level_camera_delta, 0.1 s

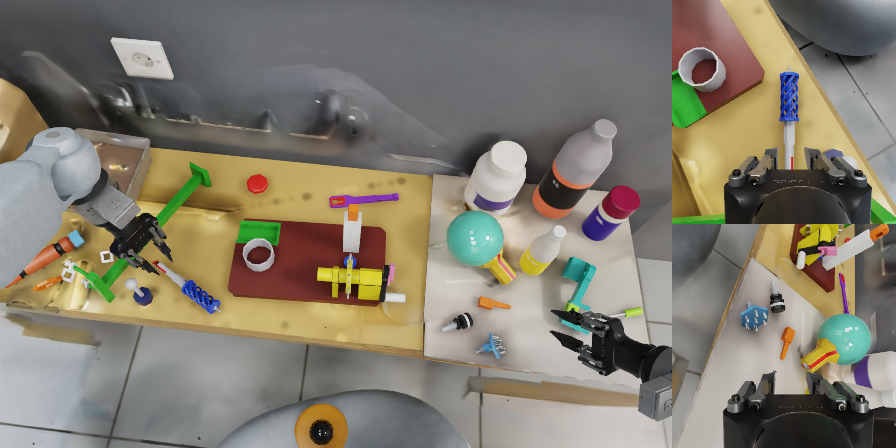R 384 896 271, -46 68 58, -8 -67 73, 37. L -328 923 393, 22 97 -13, -59 2 -81, 33. Camera 991, 0 89 46, 100 0 0

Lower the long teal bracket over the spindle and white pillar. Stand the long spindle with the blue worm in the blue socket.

R535509492497510508501 L500500500500500500501
